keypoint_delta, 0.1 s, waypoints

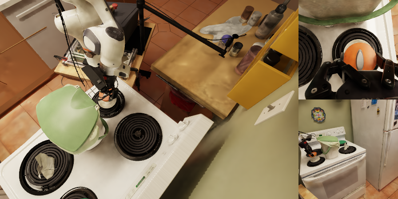R -218 735 395, -29 92 -26, -65 1 76, 78. Camera 826, 1 89 45, 100 -1 0

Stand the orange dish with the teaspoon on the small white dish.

R493521501471500531523498468
